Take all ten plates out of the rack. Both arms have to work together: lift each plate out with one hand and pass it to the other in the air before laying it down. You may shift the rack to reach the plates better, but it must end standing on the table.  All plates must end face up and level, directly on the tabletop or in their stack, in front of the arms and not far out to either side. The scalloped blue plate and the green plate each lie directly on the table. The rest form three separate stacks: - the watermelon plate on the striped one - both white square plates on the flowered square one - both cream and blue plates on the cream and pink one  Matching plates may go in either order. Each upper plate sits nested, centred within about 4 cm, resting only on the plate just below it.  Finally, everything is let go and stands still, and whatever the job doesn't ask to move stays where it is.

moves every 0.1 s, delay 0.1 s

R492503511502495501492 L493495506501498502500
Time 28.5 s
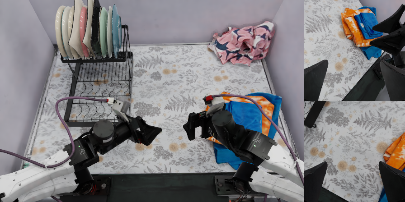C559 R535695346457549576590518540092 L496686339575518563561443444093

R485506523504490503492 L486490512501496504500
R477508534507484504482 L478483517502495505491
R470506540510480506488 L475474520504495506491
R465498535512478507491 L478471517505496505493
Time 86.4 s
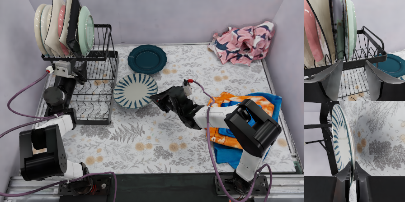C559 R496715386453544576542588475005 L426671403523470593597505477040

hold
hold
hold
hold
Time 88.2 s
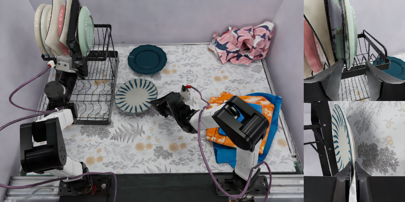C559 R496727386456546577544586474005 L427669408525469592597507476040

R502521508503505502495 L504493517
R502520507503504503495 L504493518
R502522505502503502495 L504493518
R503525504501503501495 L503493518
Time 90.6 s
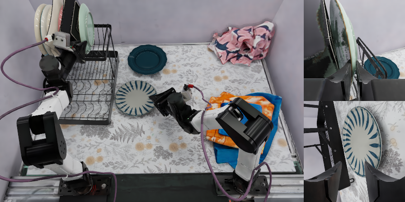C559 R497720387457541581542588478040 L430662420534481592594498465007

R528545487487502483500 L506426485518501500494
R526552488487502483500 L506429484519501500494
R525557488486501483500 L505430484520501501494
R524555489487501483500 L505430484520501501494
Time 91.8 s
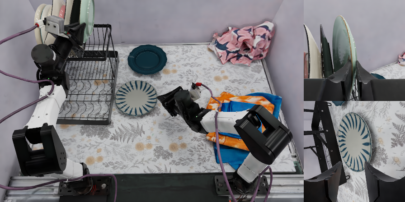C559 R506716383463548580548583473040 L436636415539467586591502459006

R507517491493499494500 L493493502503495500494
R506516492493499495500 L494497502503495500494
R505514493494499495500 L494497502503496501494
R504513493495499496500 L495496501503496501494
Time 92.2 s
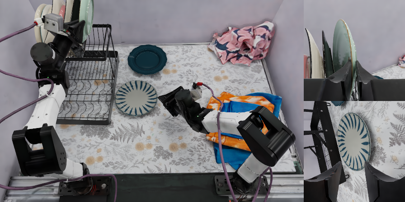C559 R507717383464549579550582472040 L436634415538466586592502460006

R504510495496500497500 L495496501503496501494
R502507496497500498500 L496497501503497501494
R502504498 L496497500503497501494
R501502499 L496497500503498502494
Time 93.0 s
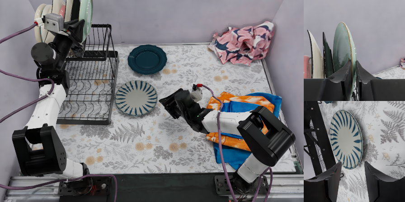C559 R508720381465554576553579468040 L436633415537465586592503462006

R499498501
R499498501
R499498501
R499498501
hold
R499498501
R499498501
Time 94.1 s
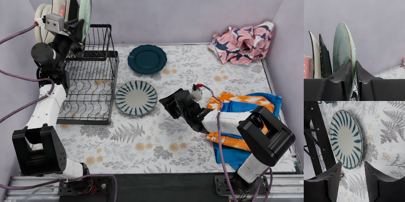C559 R508720381465554576553579468040 L436633415536464586593504463006

hold
R507490501500497500500 L514500494
R514480501500494500500 L527500488499501501494
R515480501500494500500 L528500488
R516478498500491499505 L535506481499504505494
R514483494498489498505 L540518480497506507494
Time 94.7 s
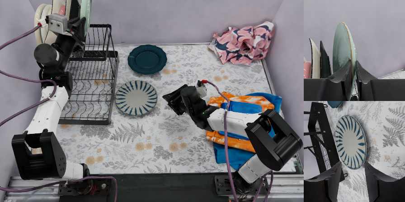C559 R512714383463552577551581470040 L439628412534460585594508466006

R517484493496487496500 L545529480494507509494
R513487495497489497500 L540531487492508507494
R511481495498488497505 L540531485493509509494
R511479493498486497505 L539531482495508511494
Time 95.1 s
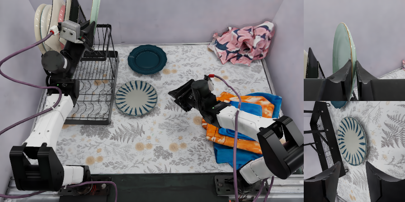C559 R518709383459553574553580472045 L449627405539459582592517465006

R517474494498485497500 L543534477496508513494
R514477495499487498500 L541531481495509511494
R512478493499486498500 L542530480496510512494
R511482490497485498500 L541530479496509513494
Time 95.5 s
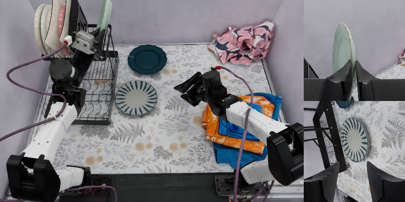C559 R524701384454553571555580476048 L458629397545460580589526463006

R514479491497485498500 L545534476496509515494
R512480493498488498500 L541534481495510513494
R513476491498486499507 L540537481496510515494
R515474489498484499507 L539542481497509517494
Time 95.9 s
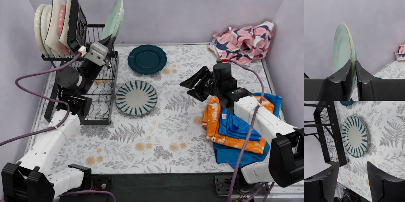C559 R529695385449555566557579479049 L467630389552461576584537461006

R519472490498484499506 L540547480497510519494
R520468491498483499505 L543554478498512521494
R516468487497481499505 L540557479499513522494
R511474486496481499500 L534556483499512521494
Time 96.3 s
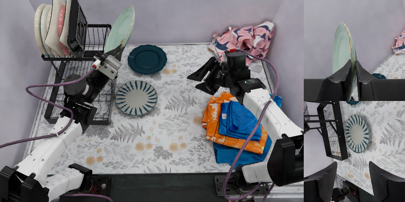C559 R537685386443554562559579485057 L474636383559466573577549460006

R503480487494482499500 L535557481500513522494
R494486486492483499500 L537556478502514523494
R490488487492484500500 L536552477503515521494
R482483488494485500500 L537554475503516522494
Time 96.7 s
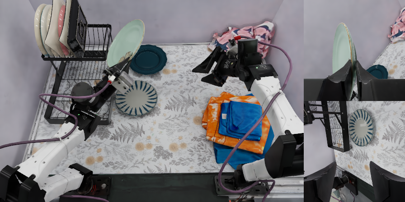C559 R539675386437555555561579492059 L480648379566474570567563460006

R475479488494486500500 L536554474504516522494
R472480489495487500500 L534549474504516521494
R472483489495488500500 L533546474503515519494
R477491489494490500500 L530541476503515517494
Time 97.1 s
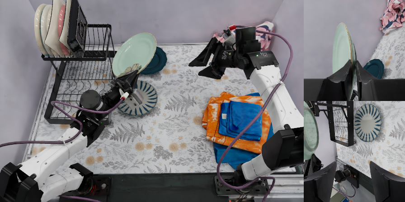C559 R534666386433555549562578497059 L486659375574483565552575460006

R482495491494491500500 L527539478502514516494
R485497492494492500500 L525538480500513514494
R487498493495493500500 L523536481499512513494
R488499493495493501500 L521534482498512511494
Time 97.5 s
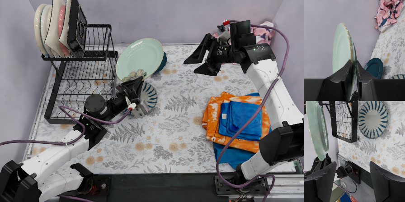C559 R530663385431556545562578498059 L489664371579487560542583463006

R488499493496493501500 L520534483497512511494
R488499493496494501500 L519534485496511510494
R488498493497494501500 L519533484496511510494
R488497493497494501500 L520534483496512510494
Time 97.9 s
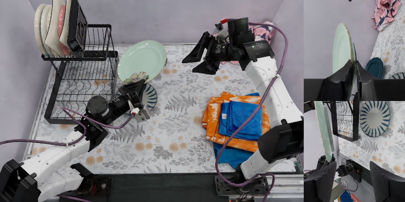C559 R528661385430557543562578498059 L491666370580490559537586464006

R489498494497494501500 L519535484496511509494
R491500495496494501500 L517533486495510508494
R492503495496495500500 L516531487494510507494
R493504495496495500500 L515527488494510506494
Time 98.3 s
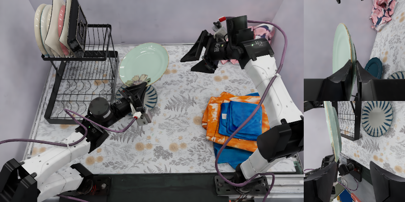C559 R527659385429557542562578500059 L492668368582492557533588465006

R493504494497495501500 L515526489494509506494
R494503495497495501500 L515526489494509506494
R494503495498496501500 L515526489494509506494
R496502496498497500500 L514525490494509505494
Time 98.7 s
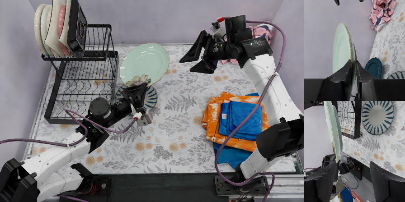C559 R526660384428557540562578499059 L493669368582492556532588465006

R498500497 L511522492495507505494
L508516495496505503494
L504506496498503501494
L501498498
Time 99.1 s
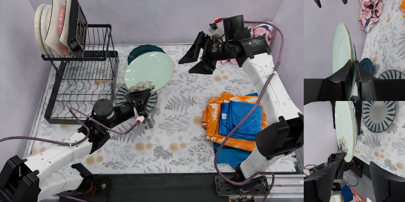C559 R525660383427558537562578500059 L496675365586500552526587458006

L499494500
L499494501
L499494501
L499494501
L499494501
L499494501
L499495501
L499495501
L499495501
L499495501
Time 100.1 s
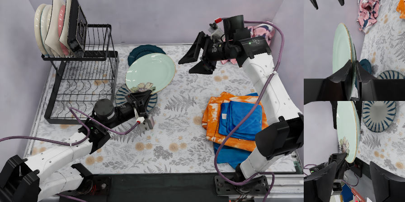C559 R525660383427558537562578500059 L496676365586500550525587457006

L499496501
L499497500
hold
hold
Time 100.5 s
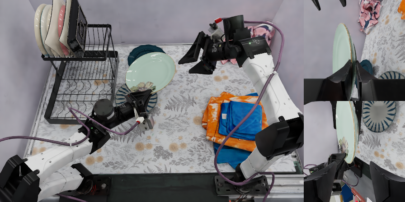C559 R525660383427558537562578500059 L496675365586499550526587458006

hold
R494507503500500501500
R488514506499500502500
R482522509499500502496
R478527510497501502500
R481523510
R483518512499502501494
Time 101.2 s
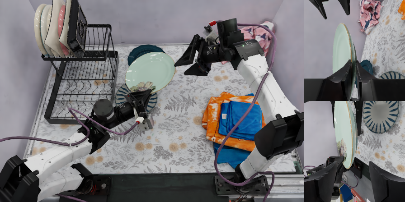C559 R520665384426557535561579500056 L496674365586498550526587458006

R486515512500502501494
R487514510500502500495
R488515508
R491514506
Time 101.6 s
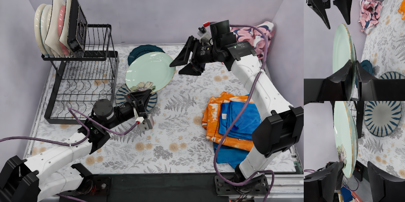C559 R517667387426556536561580501050 L496674365586498550526587458006

R492513506499502500491
R493513505498502500491
R492514506498502500493
R492514505498502500500
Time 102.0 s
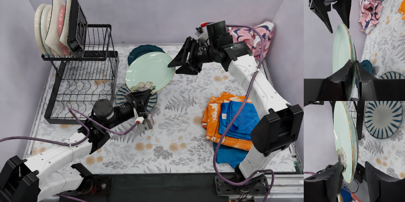C559 R515669388426556536561580501042 L496674365586498550526587458006

R493513503498502500481
R495511502498502500481
R497510502498502500471
R498509502498502500484
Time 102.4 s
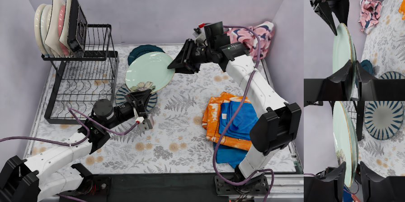C559 R513670389426556536560580500021 L496674365586498550526587458006

R498509501498502500481
R498509500498501500492
R498507500499501500492
R498503500500500500493
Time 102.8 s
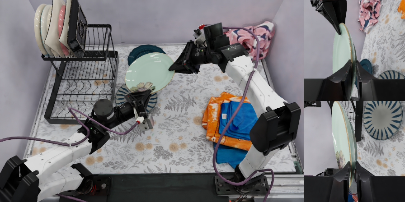C559 R513672389426557536561579498008 L496675365586500551525587457006

R498501500 L501496500
R498499500 L501495500
R498499500 L501495500
R498499500 L501495500
L501495500
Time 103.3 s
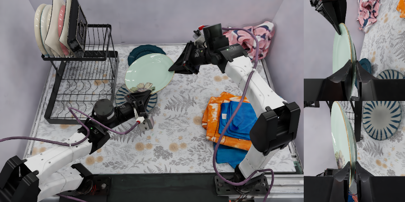C559 R513672389427557537561579498008 L496676365586501551525587457006

L501496500
L501496500
R499499499 L501497500501501499514
R498498499 L501498500501501499507
R498496499 L502501500501501499524
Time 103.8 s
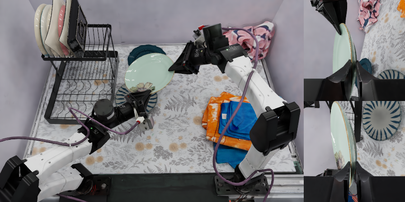C559 R513673389427557537561579497007 L496674365586498551526587459012

R498494499 L503514500497501502514
R498493498 L502520499496500503529
R498491498 L500529499493500505518
R498489498502498500494 L488533492492500506521
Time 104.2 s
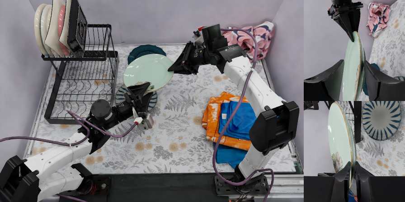C559 R513674390428558537561579495007 L496668365586490550531589466042

R499486498503498500494 L477541485489500507509
R499484498503498501494 L465543478488500508512
R502480501505498501494 L459547477486500509506
R505479503505499501494 L466555484483499511500
